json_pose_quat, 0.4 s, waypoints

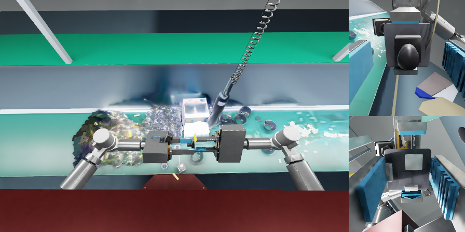R 248 -85 285, -1 100 -3, -58 -3 -82, 37. L 244 -56 283, 0 -100 -1, -82 0 57, 58. Base. Head 0 60. Camera 59 1 834, 50 0 -87, 0 -100 0
{"right": {"position": [0.248, -0.085, 0.285], "rotation": [0.662, -0.686, 0.213, 0.214], "gripper": 0.037}, "left": {"position": [0.244, -0.056, 0.283], "rotation": [0.626, 0.629, -0.328, 0.325], "gripper": 0.058}, "base": [0.000, 0.000, 0.000], "head": [0.000, 1.050]}

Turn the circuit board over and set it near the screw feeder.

{"right": {"rotation": [0.662, -0.686, 0.213, 0.215], "gripper": 0.028}, "left": {"position": [0.245, 0.063, 0.384], "rotation": [0.626, 0.628, -0.327, 0.326]}, "head": [0.000, 1.048]}
